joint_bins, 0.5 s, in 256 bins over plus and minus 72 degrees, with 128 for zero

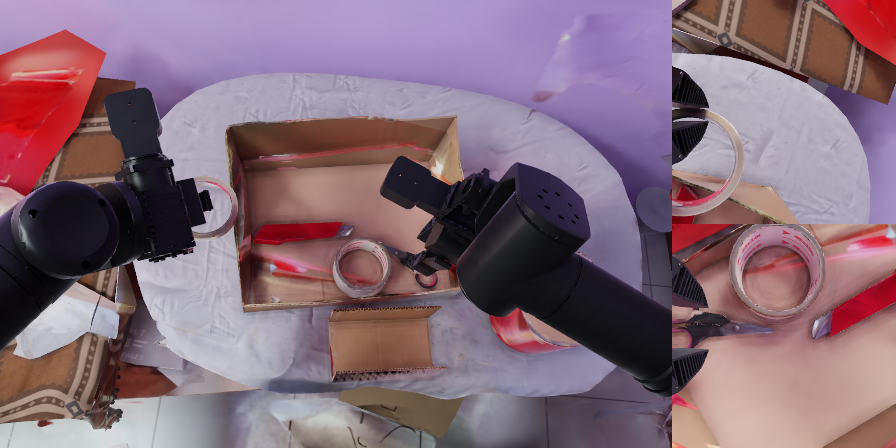R joints -32 -9 60 -91 29 85 59, 398 -24 59, 7 15 -99, 89 -46 0, 34. L joints -35 65 -56 -105 119 30 60, 433 330 128, 33 10 -94, 27 -96 -1, 11. Camera 156 193 850, 34 -10 -94, -4 -99 10

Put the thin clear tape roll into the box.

126 117 130 113 159 135 165 94 134 120 125 118 124 116 139 0
